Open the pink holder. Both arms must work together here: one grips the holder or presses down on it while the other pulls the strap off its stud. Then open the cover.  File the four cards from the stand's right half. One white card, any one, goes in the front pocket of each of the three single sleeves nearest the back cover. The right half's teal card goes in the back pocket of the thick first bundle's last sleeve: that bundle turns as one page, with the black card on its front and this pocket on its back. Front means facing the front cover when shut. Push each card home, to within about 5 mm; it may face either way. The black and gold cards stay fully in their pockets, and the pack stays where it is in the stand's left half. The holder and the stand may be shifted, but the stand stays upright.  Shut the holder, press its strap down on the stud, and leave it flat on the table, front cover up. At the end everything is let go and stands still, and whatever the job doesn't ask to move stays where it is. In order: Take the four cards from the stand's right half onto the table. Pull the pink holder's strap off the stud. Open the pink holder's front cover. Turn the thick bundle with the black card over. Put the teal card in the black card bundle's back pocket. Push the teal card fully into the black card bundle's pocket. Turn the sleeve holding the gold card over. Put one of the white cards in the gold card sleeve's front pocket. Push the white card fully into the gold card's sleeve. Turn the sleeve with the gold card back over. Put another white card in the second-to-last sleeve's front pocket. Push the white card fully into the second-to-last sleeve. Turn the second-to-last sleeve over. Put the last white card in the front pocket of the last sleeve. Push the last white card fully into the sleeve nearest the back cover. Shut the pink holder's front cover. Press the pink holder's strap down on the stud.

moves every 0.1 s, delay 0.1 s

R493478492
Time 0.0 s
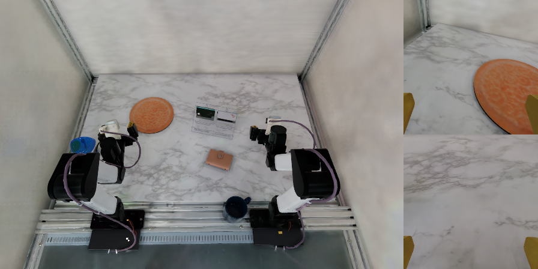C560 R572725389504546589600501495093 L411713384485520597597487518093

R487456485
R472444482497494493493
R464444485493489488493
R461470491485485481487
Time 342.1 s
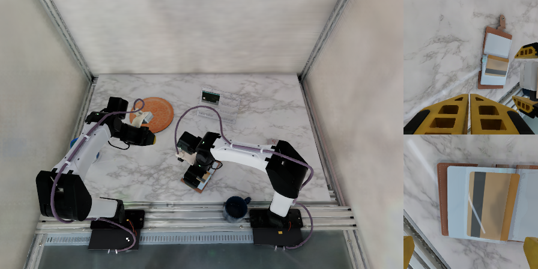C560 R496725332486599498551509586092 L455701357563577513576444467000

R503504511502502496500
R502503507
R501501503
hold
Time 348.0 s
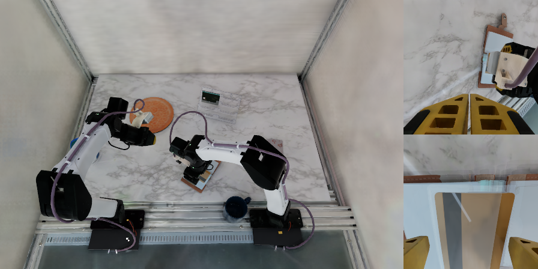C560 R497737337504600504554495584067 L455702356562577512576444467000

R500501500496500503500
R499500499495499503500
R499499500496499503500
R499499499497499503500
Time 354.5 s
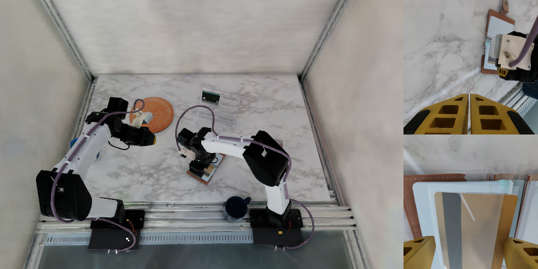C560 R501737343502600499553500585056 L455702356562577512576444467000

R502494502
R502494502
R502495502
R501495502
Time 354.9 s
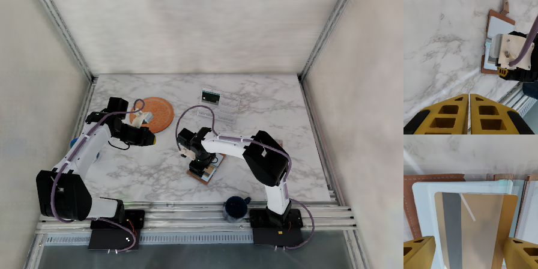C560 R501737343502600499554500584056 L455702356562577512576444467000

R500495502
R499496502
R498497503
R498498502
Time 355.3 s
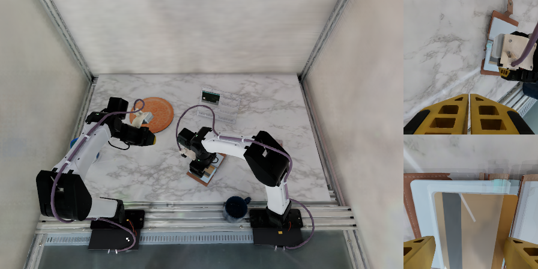C560 R501736343502600499554500584056 L455702356562577512576444467000

R499499502
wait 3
R499502500
R499504499
R498504498
R497505498
R497505497
R496505496
R495505494
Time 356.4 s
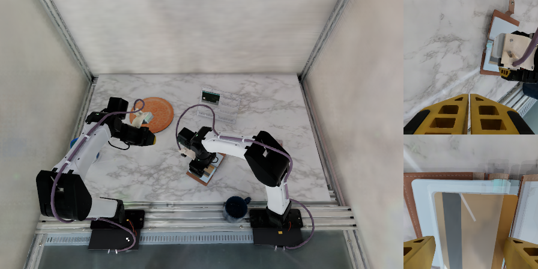C560 R501736343502600499554500584056 L455702356562577512576444467000

R495506493
R495506494
R495507494
R497507496
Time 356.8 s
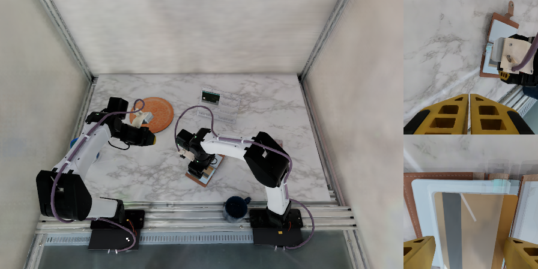C560 R500736341502600499554500584056 L455702356562577512576444467000

R497507497
R498507498
R498507498
R498507498
R498507498
R499507498
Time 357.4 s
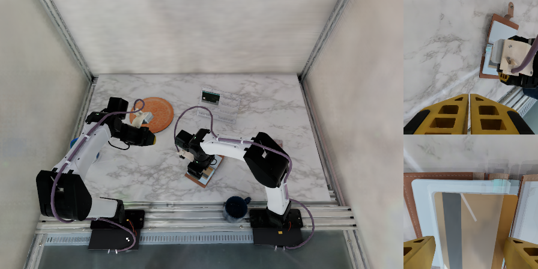C560 R499736341501600499554500584056 L455702356562577512576444467000

R500506498
R502506498
R502504499
R502503499
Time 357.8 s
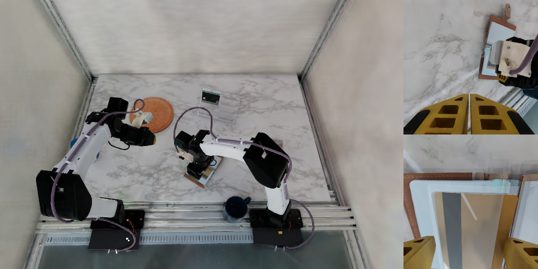C560 R499737340501600500554500584056 L455702356562577512576444467000

R501503499
R501503499
R501502499
R501502499
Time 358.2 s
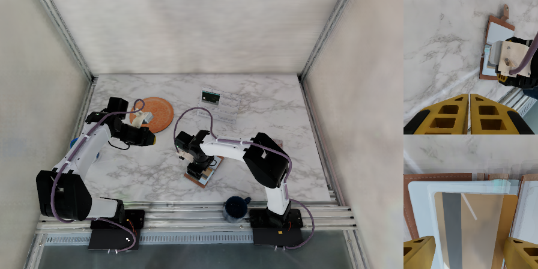C560 R499737340501600500554500584056 L455702356562577512576444467000

R501502499
R501502500
R501502500
R501502500
R501502500
R501502500
R501502500
R501502500
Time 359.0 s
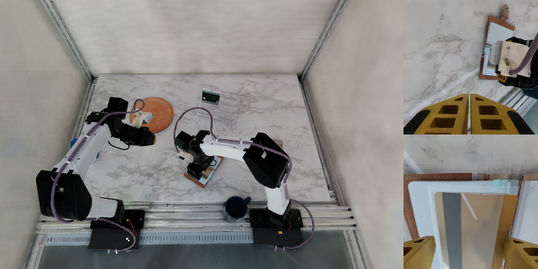C560 R499737340501600500554500584056 L455702356562577512576444467000

hold
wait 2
R502501501499500500500
R502502502498500501500
R501501500496500502514
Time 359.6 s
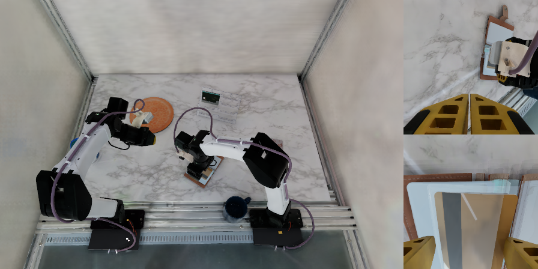C560 R499737340501600500554500584056 L455702356562577512576444467000

R499500497494499503500
R498498495493499504505
R497496495492499506500
R496495494492499506506
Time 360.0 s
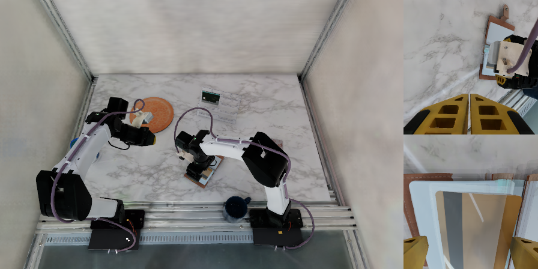C560 R498738340499600496555503584068 L455702356562577512576444467000

R496494494491499506507
R496494493493499505505
R496494492495499504500
R496495492496499503500
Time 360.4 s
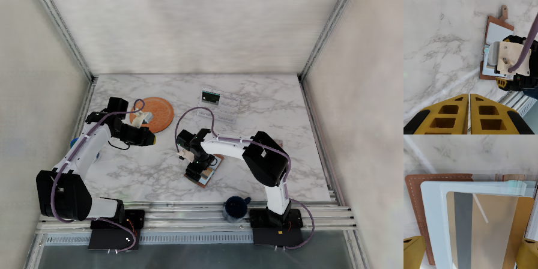C560 R497738338495599491554510583073 L455702356562577512576444467000

R495495491497499502500
R495495491498499502500
R495494490
R495494491
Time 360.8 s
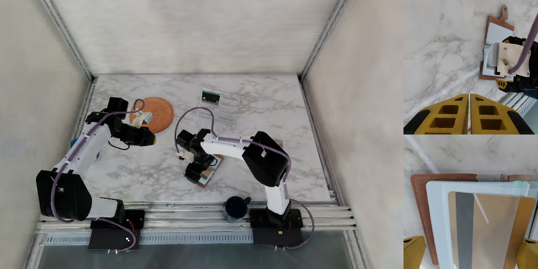C560 R497738337495599490554511583074 L455702356562577512576444467000

R496494493
R497494495
R498494496
R498494496
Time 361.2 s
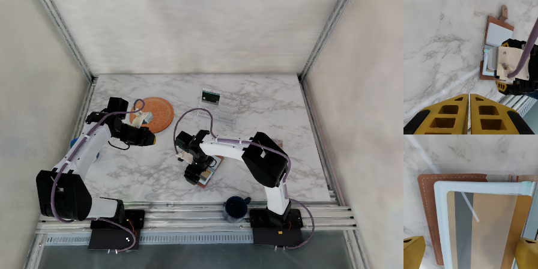C560 R496738336495599490554511584074 L455702356562577512576444467000

R498495496
R499495497
R499495497
R499495498
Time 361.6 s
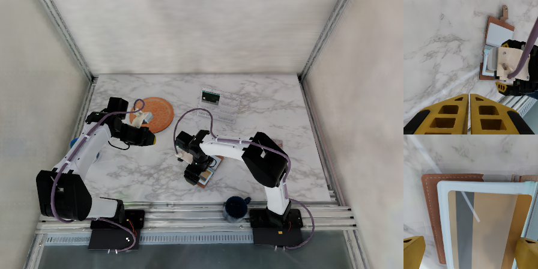C560 R496738336494599489554513583074 L455702356562577512576444467000

R500495498
R500496499
R500496499
R500496500
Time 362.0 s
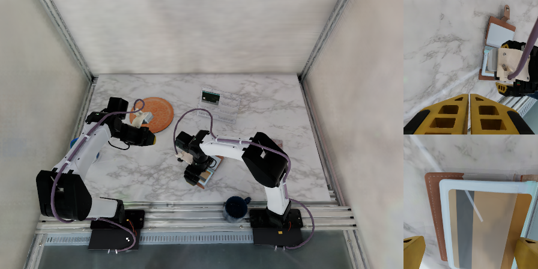C560 R496737335494599488554513583074 L455702356562577512576444467000

R500496500
R500498501
hold
hold
